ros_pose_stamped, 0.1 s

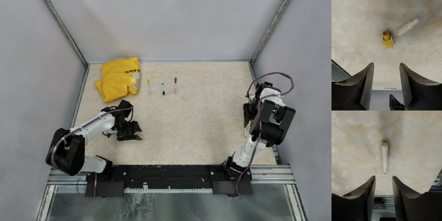R 241 -433 56, -2 1 -100, -12 -99 -1, 28. L 191 153 55, -1 -20 -98, 100 3 -2, 40. Camera -164 -20 961, 48 3 -87, 0 -100 -3
right_pose: {position: {x: 0.2411, y: -0.4329, z: 0.0561}, orientation: {x: -0.998, y: 0.062, z: 0.011, w: 0.006}}
right_gripper: {position: 0.0277}
left_pose: {position: {x: 0.1910, y: 0.1532, z: 0.0549}, orientation: {x: 0.692, y: 0.714, z: -0.077, w: 0.066}}
left_gripper: {position: 0.0402}

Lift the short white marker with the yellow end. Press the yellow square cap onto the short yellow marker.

right_pose: {position: {x: 0.2405, y: -0.4326, z: 0.0446}, orientation: {x: -0.998, y: 0.062, z: 0.013, w: 0.009}}
right_gripper: {position: 0.0269}
left_pose: {position: {x: 0.1937, y: 0.1560, z: 0.0444}, orientation: {x: 0.693, y: 0.713, z: -0.076, w: 0.066}}
left_gripper: {position: 0.0408}
